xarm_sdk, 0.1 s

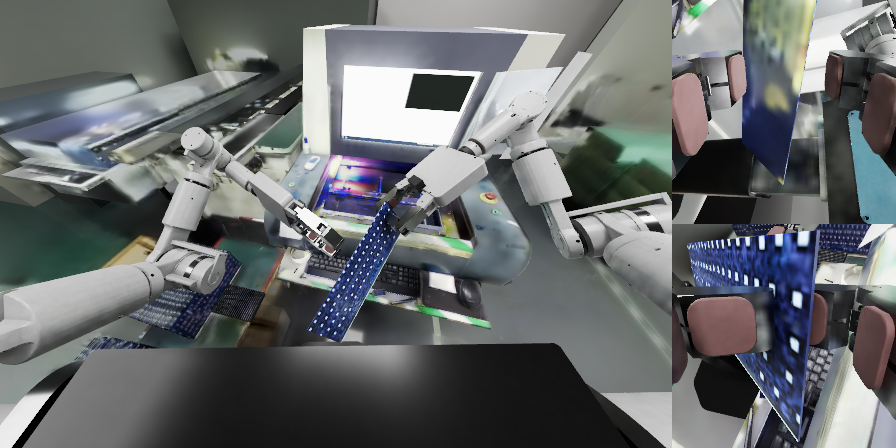R 420 -127 520, -29 73 -62, 95 16 -25, 0. L 349 -10 514, -57 -79 -24, -35 -4 94, 77. Base. Camera 59 -2 928, 67 -2 -74, -1 -100 1
right.set_servo_cartesian([419.7, -127.5, 519.6, -157.9, -48.3, 82.9])
right.set_gripper_position(0)
left.set_servo_cartesian([349.1, -10.2, 513.8, 104.6, -14.5, -39.7])
left.set_gripper_position(645)
base.move(0.0, 0.0, 0.0)

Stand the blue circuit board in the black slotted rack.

right.set_servo_cartesian([419.8, -127.3, 519.7, -157.9, -48.3, 82.9])
left.set_servo_cartesian([347.3, -14.7, 514.9, 104.8, -14.7, -39.5])
left.set_gripper_position(443)
